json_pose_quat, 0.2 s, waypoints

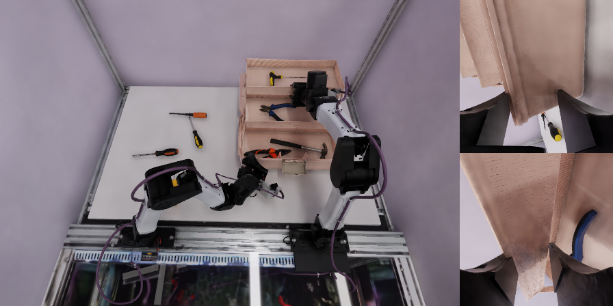R 534 -233 215, 82 -1 -57, -57 0 -82, 37. L 284 -68 82, 83 -46 -30, -26 14 -95, 61. Camera -205 -8 944, 52 2 -85, 3 -100 -1
{"right": {"position": [0.534, -0.233, 0.215], "rotation": [0.327, -0.623, 0.628, -0.332], "gripper": 0.037}, "left": {"position": [0.284, -0.068, 0.082], "rotation": [0.299, -0.411, 0.693, -0.512], "gripper": 0.061}}

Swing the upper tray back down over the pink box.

{"right": {"position": [0.474, -0.235, 0.235], "rotation": [0.322, -0.636, 0.623, -0.323], "gripper": 0.000}, "left": {"position": [0.284, -0.067, 0.078], "rotation": [0.294, -0.416, 0.701, -0.500], "gripper": 0.060}}
